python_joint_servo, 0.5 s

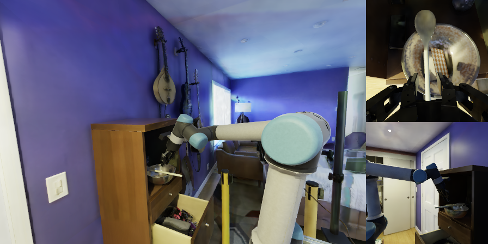R joints -206 -98 106 -126 -78 -21, 556 -62 365, 50 -1 -87, -3 -100 -1, 32. Camera 95 615 677, 44 -89 -10, -90 -44 -5
arm.servo_j([-3.587, -1.711, 1.856, -2.199, -1.368, -0.363])
arm.gripper.move(0.032)

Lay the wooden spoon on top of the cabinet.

arm.servo_j([-3.569, -1.642, 1.889, -2.302, -1.373, -0.350])
